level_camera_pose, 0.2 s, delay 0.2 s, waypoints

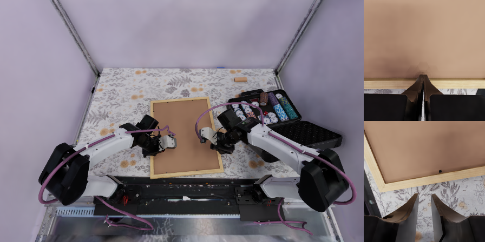R 164 783 306, -39 92 3, 11 1 99, 20. L -140 821 304, 40 91 1, 10 -3 -99, 0. Camera 854, -1 86 51, 100 2 0
R541696326461592503511501599020 L465705326540591501510497401000

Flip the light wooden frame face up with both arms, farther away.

R541696326462592504512501599020 L464704327540592502508499400000
